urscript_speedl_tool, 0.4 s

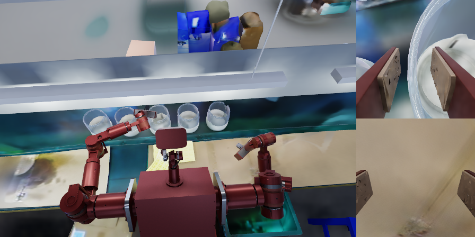R 380 1175 543, -1 97 25, 75 -16 64, 74. L -233 1120 829, 1 78 62, 99 8 -11, 25. Camera 1280, -2 82 57, 100 2 0

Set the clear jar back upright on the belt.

speedl(in_tool([0.000, 0.000, 0.000, 0.00, 0.00, 0.00]), a=5) # right
rq_move(0) # right
speedl(in_tool([0.006, 0.000, -0.013, 0.00, 0.01, 0.00]), a=5) # left
rq_move(133) # left
